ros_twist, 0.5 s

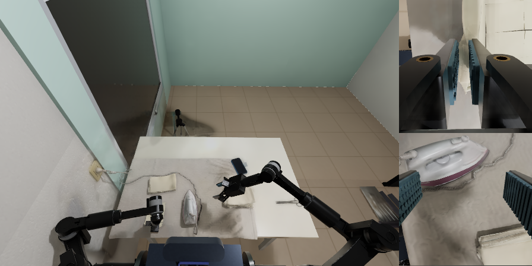R 412 -111 269, 18 56 -81, 95 -30 1, 67. L 287 257 49, 18 23 -96, 98 -1 18, 8. Camera -60 -15 1257, 68 1 -73, 1 -100 0

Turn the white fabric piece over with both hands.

right_twist: {linear: {x: 0.002, y: -0.006, z: 0.001}, angular: {x: 0.00, y: 0.00, z: 0.00}}
right_gripper: {position: 0.069}
left_twist: {linear: {x: 0.001, y: 0.000, z: -0.001}, angular: {x: 0.00, y: 0.01, z: 0.00}}
left_gripper: {position: 0.000}
